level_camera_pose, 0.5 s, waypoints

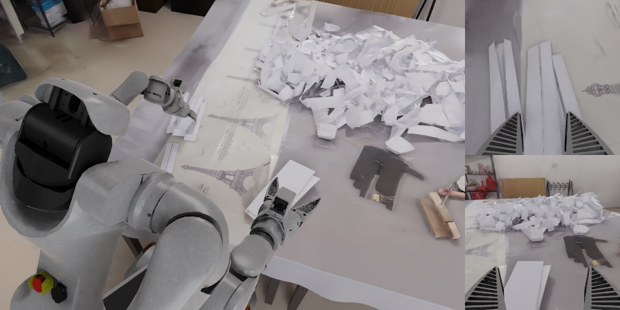R 180 751 483, 47 39 79, 86 1 -52, 119. L -196 963 1008, 17 85 50, 95 0 -32, 62. Camera 985, 0 77 63, 100 0 0
R545688371547539579586501448119 L451741502517585550595500468062

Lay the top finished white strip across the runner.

R545688371547539579586501448118
